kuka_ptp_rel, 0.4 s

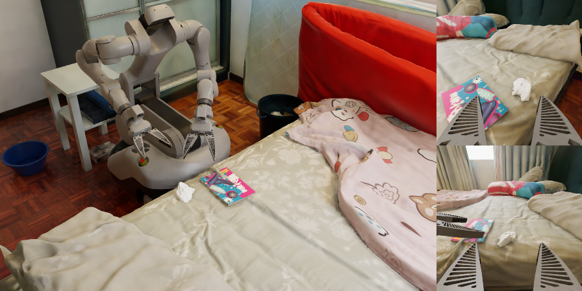R joints -127 4 9 -162 6 -17 5, 340 -269 539, 93 -2 -37, -2 -100 -1, 119. L joints 46 9 35 -140 -11 79 -4, 465 -143 514, 58 -61 -54, -72 -69 1, 119. Camera 1585 -1026 1550, -62 55 -56, 66 75 0

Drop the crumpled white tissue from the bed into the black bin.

L: PTP_REL {A1 -18.04, A2 -3.81, A3 7.46, A4 18.27, A5 -40.55, A6 -0.26, A7 34.80}
